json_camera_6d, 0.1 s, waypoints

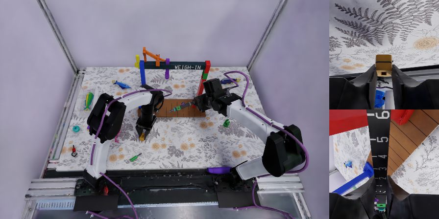R 155 -39 927, -11 -13 98, 34 93 16, 16. L -107 131 939, -11 74 67, 94 29 -16, 22. Camera 899, 2 -57 -82
{"right": {"position": [0.155, -0.039, 0.927], "rotation": [0.933, -0.355, 0.059, 0.342, 0.926, 0.162], "gripper": 0.016}, "left": {"position": [-0.107, 0.131, 0.939], "rotation": [0.315, -0.610, 0.727, 0.942, 0.292, -0.163], "gripper": 0.022}}

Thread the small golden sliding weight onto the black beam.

{"right": {"position": [0.155, -0.039, 0.926], "rotation": [0.932, -0.356, 0.066, 0.342, 0.925, 0.166], "gripper": 0.000}, "left": {"position": [-0.075, 0.118, 0.943], "rotation": [0.005, -0.648, 0.762, 1.000, 0.024, 0.014], "gripper": 0.000}}
